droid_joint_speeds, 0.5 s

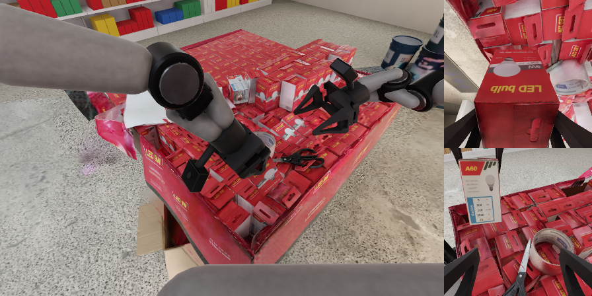R joints -73 48 -89 -65 70 -35 -86, 470 -137 167, -28 87 -40, 95 31 0, 75. L joints -98 53 -96 -125 -87 -35 -2, 352 6 163, 20 -47 -86, 85 52 -9, 58. Torso joints 709. Base. Camera 68 61 500, 69 1 -73, 0 -100 -1

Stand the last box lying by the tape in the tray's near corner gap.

[-0.14, 0.04, -0.04, 0.09, -0.07, 0.13, 0.18, 0.16, -0.16, -0.28, 0.03, 0.25, 1.04, -0.63, -0.25, 0.38, 0.000, 0.000, 0.000, 0.000]
